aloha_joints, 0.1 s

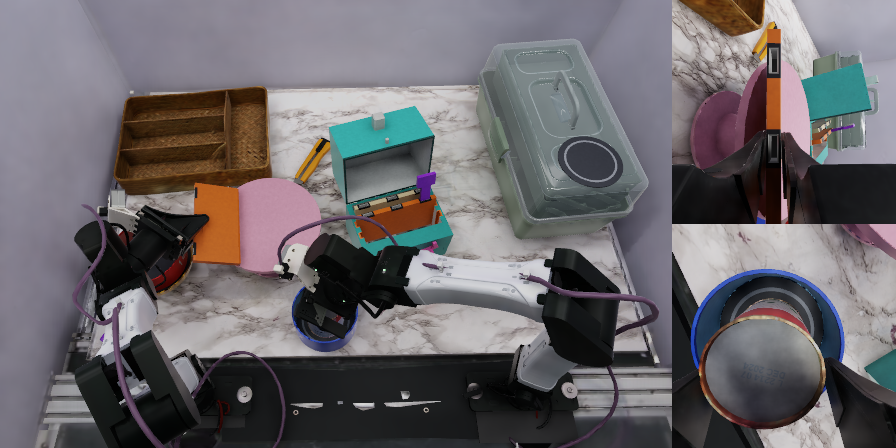R joints 67 94 65 -26 -2 -5, 146 58 94, 17 54 -83, 95 -31 0, 81. L joints 29 64 22 20 53 -51, 299 306 154, 88 -41 -24, 5 -42 91, 10. Camera -156 38 956, 48 0 -88, -1 -100 -1
[0.513, 1.114, 0.379, 0.348, 0.917, -0.894, 0.12, 1.172, 1.642, 1.136, -0.461, -0.034, -0.082, 0.98]

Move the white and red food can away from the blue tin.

[0.513, 1.114, 0.379, 0.348, 0.917, -0.894, 0.00, 1.177, 1.659, 1.140, -0.430, -0.034, -0.075, 1.00]
